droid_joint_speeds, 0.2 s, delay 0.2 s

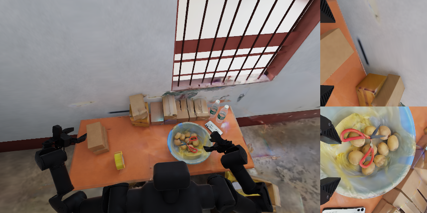R joints 22 -46 -26 -149 -7 80 57, 366 -330 145, 44 30 -85, 66 -75 7, 67. L joints -3 59 36 -90 14 48 -74, 479 564 267, 70 -38 -60, -46 -89 2, 108. Camera -80 41 1336, 56 -3 -83, -7 -100 -1

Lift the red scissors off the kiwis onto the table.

[-0.81, -0.29, 1.07, 0.08, -0.14, 0.39, -0.24, 0.39, 0.00, 0.00, 0.00, 0.00, 0.00, 0.00, 0.00, 0.00]
